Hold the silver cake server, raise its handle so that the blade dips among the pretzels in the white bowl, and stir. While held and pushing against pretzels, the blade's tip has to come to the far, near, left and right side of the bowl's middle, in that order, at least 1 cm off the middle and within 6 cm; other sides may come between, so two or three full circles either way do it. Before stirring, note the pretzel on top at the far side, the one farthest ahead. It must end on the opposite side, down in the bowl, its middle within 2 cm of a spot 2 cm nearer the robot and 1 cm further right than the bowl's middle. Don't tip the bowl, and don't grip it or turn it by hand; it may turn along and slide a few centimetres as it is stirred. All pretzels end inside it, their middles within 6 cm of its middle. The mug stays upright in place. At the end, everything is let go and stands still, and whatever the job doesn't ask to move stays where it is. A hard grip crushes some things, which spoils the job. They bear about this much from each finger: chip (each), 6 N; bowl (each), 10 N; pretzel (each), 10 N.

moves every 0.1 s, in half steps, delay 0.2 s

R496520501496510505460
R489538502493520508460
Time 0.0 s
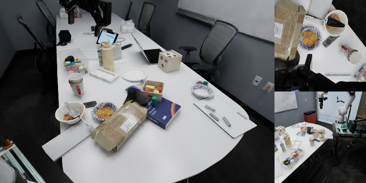C537 R459537368473596510409471531089e414466260

R482564504488532515464
R478580507487542519474
R477590511486548521484
R477594511486550521494
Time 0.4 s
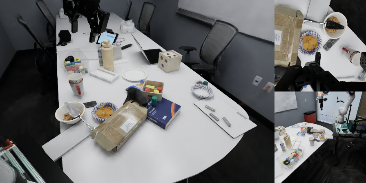C537 R457544368468595508415468542055e415466262

R477594511484552520500
R477592511484552520500
R474592512484552522500
R474592512484552522500
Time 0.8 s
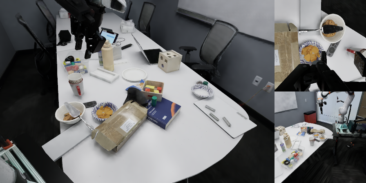C537 R454558369460591509431464563049e416465266

R477592511484554522500
R477592511484554520500
R478592509484552520500
R478592509483552519500
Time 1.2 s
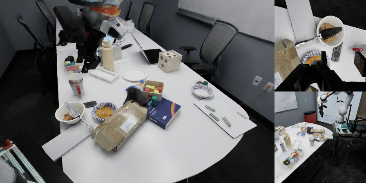C537 R450572370452587512453464581049e419464272

R478592509482552521500
R478592509482552521500
R478592509482552521500
R480594510480552520500
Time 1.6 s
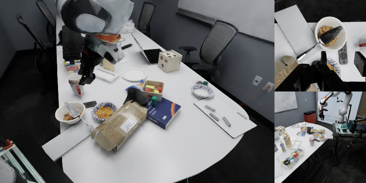C537 R446585371446583517479467592049e423464279

R479594512480552520500
R477594511480552520500
R477596511480552520500
R475596510480550520500
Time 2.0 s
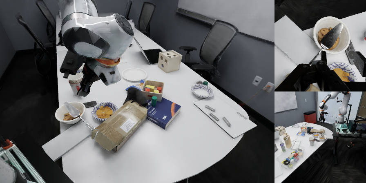C537 R443599371442578524506474596049e427465288

R475596510478550520500
R478592509479546518500
R484572509483536513500
R487562508486530510500
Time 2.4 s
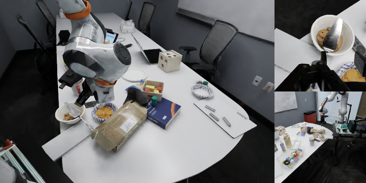C537 R439612372440573532532485594049e433467299

R490550511488528509500
R493542514491524507500
R495538513492520506500
R498530512492516504500
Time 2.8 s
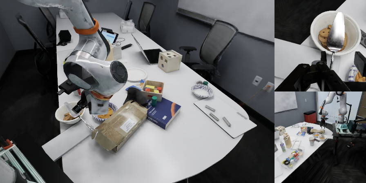C537 R436620372440571536545493589049e436470307

R498526512495514502500
R498524512495512502500
R498522512496512501500
R498524512496512501500
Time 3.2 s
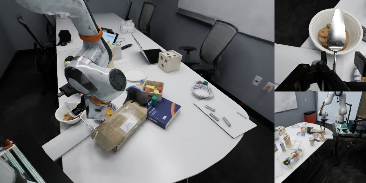C537 R436624372440571538551497586049e438472310

R496524511496512501500
R497520509496508501500
R499514508
R501510509
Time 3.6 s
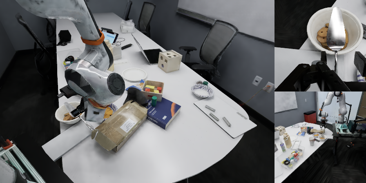C537 R435627373441570540556500583049e439473313

R503506510
R503504510
R501504509
R500504506
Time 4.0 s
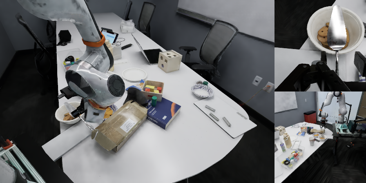C537 R435627373441570540556501583049e439474314

R499502504
hold
hold
hold
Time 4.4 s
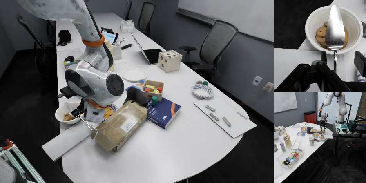C537 R435628374442571540556500583049e439474314

hold
R499520502
R498540506
R495566507
R495580509
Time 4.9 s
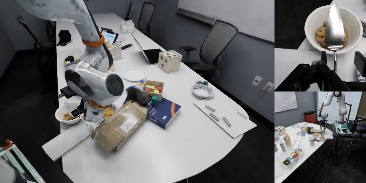C537 R435629374442571540558501582049e440475316

R495574507
R497568508
R501558509
R501548509
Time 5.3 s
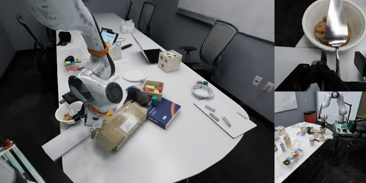C537 R434639375442571540558502582049e443481323

R501540509
R502528507
R501524504
R501520504
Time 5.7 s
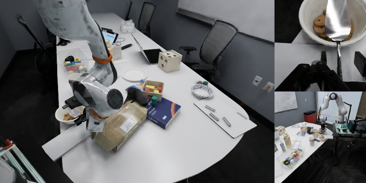C537 R434645376442571539558502582049e446486329

R501520504
R501520504
R501522503
R499516502
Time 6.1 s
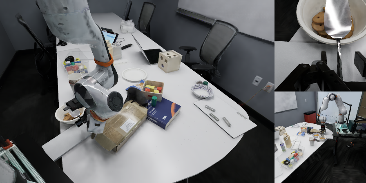C537 R434648376442571540558502582049e447488331

R500512500503498499460
R500506500503498497460
R502502501505498498460
R502500501505498498465
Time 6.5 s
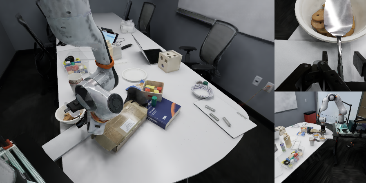C537 R433650376442571540558502581036e447490333

R502498501503498499475
R501498498503498499485
R501498498503498499493
R501498498502498501493
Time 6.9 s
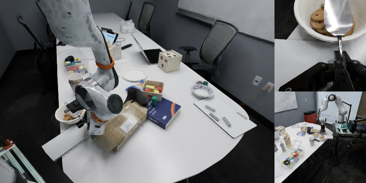C537 R433650377442571540557501582008e447490333

R501498498500500500493
hold
hold
hold
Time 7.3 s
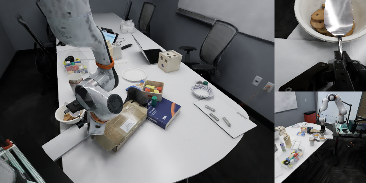C537 R433650377442571540557500582008e447490333

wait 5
R494486504497500497493
R486474510493500491493
R480454508484504479493
R472436507477508469493
R468420501471512462493
R465410496470512460493
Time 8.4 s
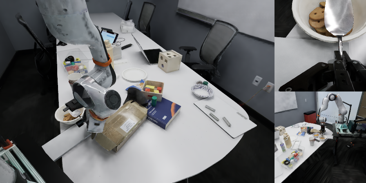C537 R434649377448578536558500581008e442486330

R471408492470512460493
R477412488472512460493
R484420486471512462493
R486426486469512461493
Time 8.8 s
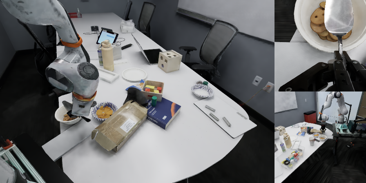C537 R430638377469592524562501578008e429477322

R484432486469512461493
R483434488466514458493e471460413
R481434489463516455493e482466419
R474430491458518451493e485470429
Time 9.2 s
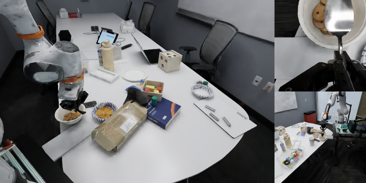C537 R429631377484598512565501576008e422472314

R468430489453518447493e484478443
R469430487449520441493e479486463
R478430496446520436493e470496489
R488432509448520433493
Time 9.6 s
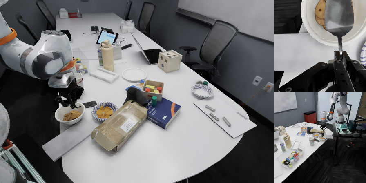C537 R424626376496600498567505574008e419470309

R496440524453518435493
R495454537457516442493
R493478542458514451493
R495494545457512455493
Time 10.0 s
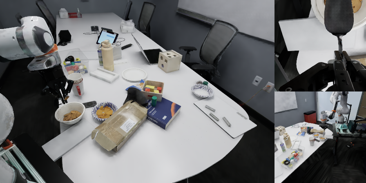C537 R419616376521594473574503567008e415471311

R489504549456510457493
R484508552456510457493
R486510544467508467493e417592596
R485512541471506473493e418592581
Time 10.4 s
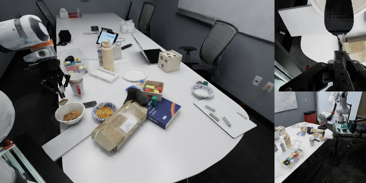C537 R417613380536581453578502563008e406478322

R485510535475506476493
R487502531474506478493
R487500529477506481493
R490500528478506484493e443582546
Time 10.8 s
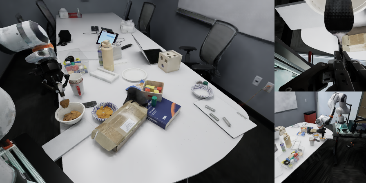C537 R414615384543570443580500560008e397489332

R491500526480506484493e442582539
R491500526480504484493
R489502524481500487493
R491502518484500490493
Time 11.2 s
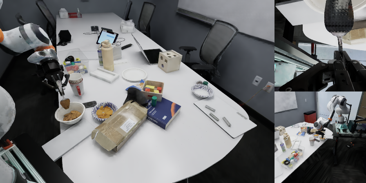C537 R413616386545562436582499557008e392498338

R495498513489500496493e471544515
R499494508491500497493e478530509
R500490506492500497493
R499490504494498500493
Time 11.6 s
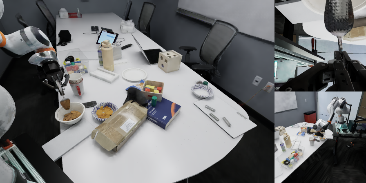C537 R412617388547558434582499557008e388503340

R497492501494498500493
R500494500
hold
hold
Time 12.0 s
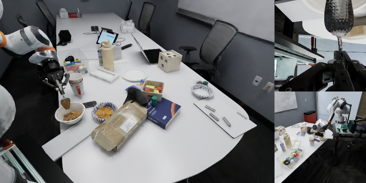C537 R412616389547557433582500558008e387505341

hold
hold
hold
hold
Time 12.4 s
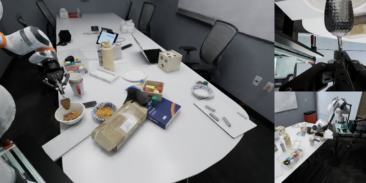C537 R412616389548556433582500558008e386506341

hold
R504516518502504501493
R507532539504506501493
R517540542504506501493
R526544539e492556527
R535538527e491546520
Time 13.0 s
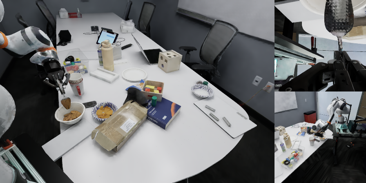C537 R412618392547557433582499557008e386508342

R539528520
R540520512
R543516505
R546512497e493500495
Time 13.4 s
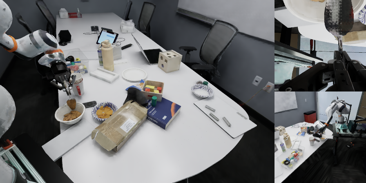C537 R418622394545557431584500555008e386513345

R551512493e492492493
R554514479
R552514468
R542514453
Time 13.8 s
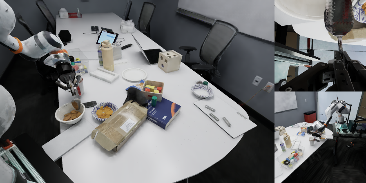C537 R425622394545556431584500555008e385514345

R535510444
R521504435505498504493e484446462
R513500428505498504493e480440455
R498500423507498505493
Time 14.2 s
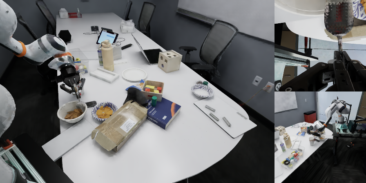C537 R431624389546555430584499555008e384512343

R486502419507498505493
R470504423506498506493
R459506430507500505493
R447506447507500505493e477462456
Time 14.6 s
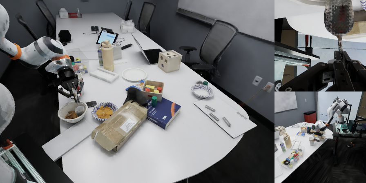C537 R430623379547555431583500556008e380508339

R441506464508502503493e474474461
R441506481508502501493
R446506491509502499493
R456504497507502498493
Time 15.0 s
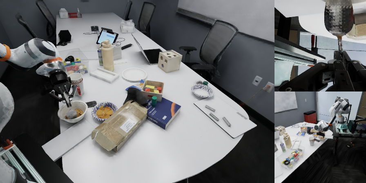C537 R421624374546556431583502556008e377505334

R461502503505504498493
R459500507e480510491
R453500507e477516492
R451502512
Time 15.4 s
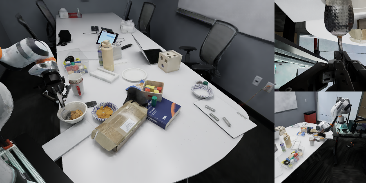C537 R415624375546558432582501557008e374506332

R453504519
R460506530
R466508541e482548515
R478508550e486554522
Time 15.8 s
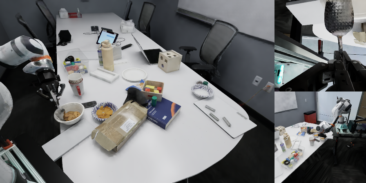C537 R407623377545558433582501557008e371508332

R490510558
R508510560
R519510560
R533510556
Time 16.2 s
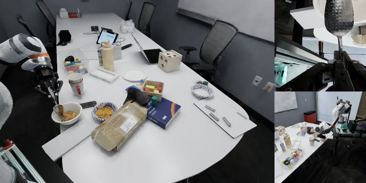C537 R403623385546558433583499556008e370514334

R541508551
R536506536e512534526
R536506525e508528520
R534504518
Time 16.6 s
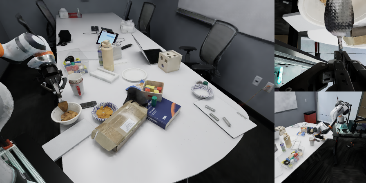C537 R407623392546558433583499556008e371519338

R531506513
R524506509
R525506507
R526506505
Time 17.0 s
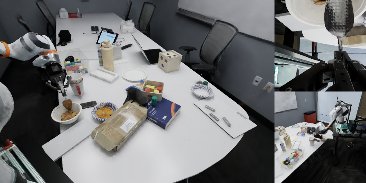C537 R411623394546558433583499556008e372522339

R528504506
R530506504
R530506504
R527506503
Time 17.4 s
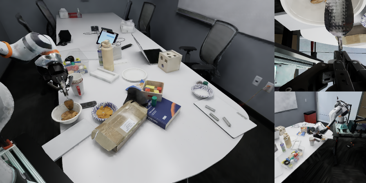C537 R413623395546558432583499556008e373522340

R520506503
R516506502
R514508503
R514508503
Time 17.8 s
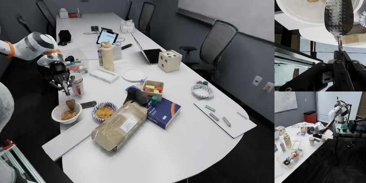C537 R415623395545558432583499555008e373522341

R514508503
R512508502
R510506501
R506506502
R503504503
R501502504
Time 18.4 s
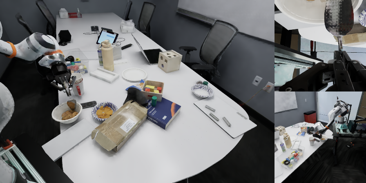C537 R416623395545557431584500554008e374523341

hold
hold
hold
hold
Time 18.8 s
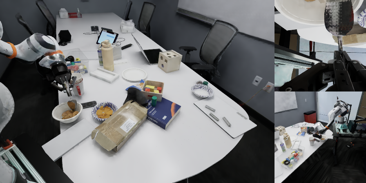C537 R417624395546557432583499555008e374523341

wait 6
R512500496
R525500494
R539502491
R546502484
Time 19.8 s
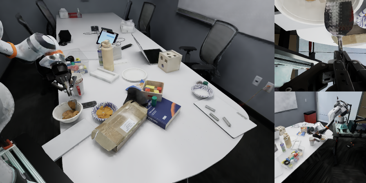C537 R418624396546558432583499556008e375522342

R550500478
R550498473
R549496464
R547496457
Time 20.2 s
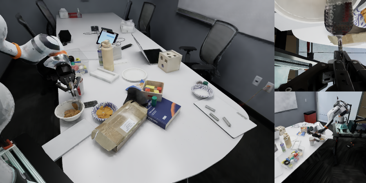C537 R424625395545558432584498555008e376521342

R540494448
R532494441
R513492439
R497490437
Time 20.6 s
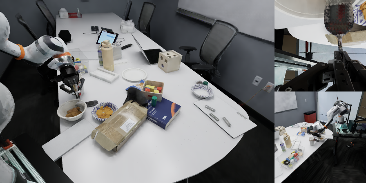C537 R429626391544558432584499554008e376519341

R487482440
R487474442
R486464438
R488458432
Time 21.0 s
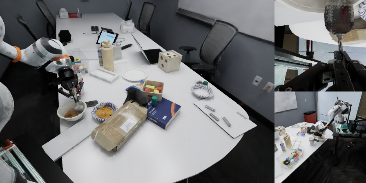C537 R428625384545557432583500555008e373515337

R480464438
R471472445
R464480459
R461484471
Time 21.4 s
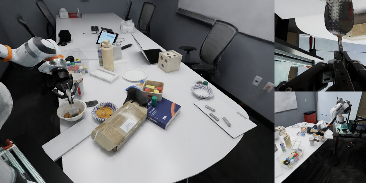C537 R424622376545557432583501556008e371510332

R458488481
R455490484
R447492488
R442490490
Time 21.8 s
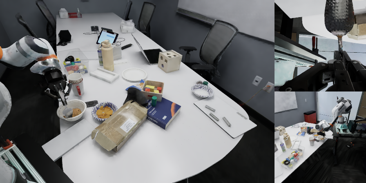C537 R418621375547558433582500557008e369507329

R436490501498506499493
R433488508498506499493
R437488522498508499493
R444490533498508499493
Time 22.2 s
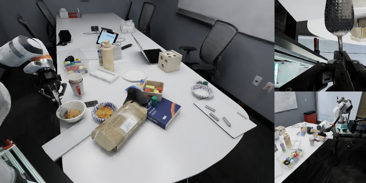C537 R410621375548558434581499559008e368507327

R463486525496508499493e484540509
R483484513497508497493e483534505
R513476511495508496493
R535466515495506496493
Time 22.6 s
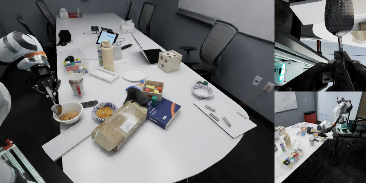C537 R404619380547560435581500558008e368508328

R541468517494506498493
R537474515494504498493
R532480511494502498493
R525484507492500497493
